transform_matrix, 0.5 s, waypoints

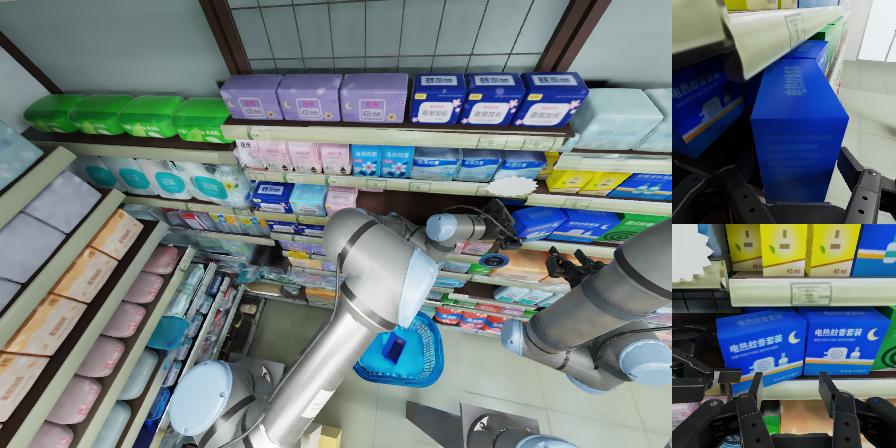R 481 -499 91, 94 0 -34, 0 -100 0, 56. L 579 -416 43, 33 -87 -37, -93 -36 -1, 80. Camera 68 1 765, 53 18 -83, 19 -98 -10
right matrix: 0.339 -0.003 0.941 0.481 -0.001 -1.000 -0.002 -0.499 0.941 0.000 -0.339 0.091; gripper: 0.056
left matrix: 0.127 -0.934 0.334 0.579 -0.348 -0.357 -0.867 -0.416 0.929 -0.006 -0.370 0.043; gripper: 0.080

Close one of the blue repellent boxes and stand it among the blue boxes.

right matrix: 0.289 0.002 0.957 0.515 0.003 -1.000 0.001 -0.479 0.957 0.002 -0.289 0.045
left matrix: 0.125 -0.934 0.335 0.564 -0.348 -0.357 -0.867 -0.377 0.929 -0.008 -0.369 0.061
